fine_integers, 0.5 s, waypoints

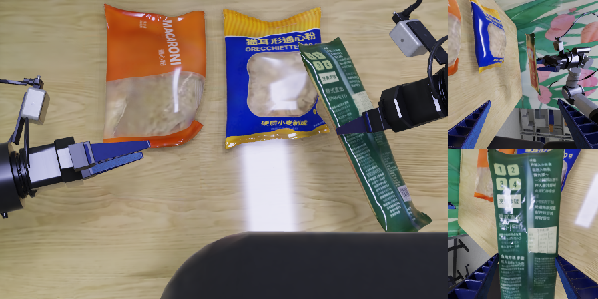R 325 -174 168, 2 59 -81, 32 -77 -55, 81. L 284 138 192, 30 -93 -21, -6 -24 97, 102. Camera 142 22 870, 20 0 -98, -1 -100 0
32503,-17361,16812,-24853,-4000,-1622,8114,28399,13760,19171,17859,1619,3122,10223

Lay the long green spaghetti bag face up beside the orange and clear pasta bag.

33317,-7240,18813,-19629,-34,-1444,4056,28913,9844,19329,16563,1965,2551,10340
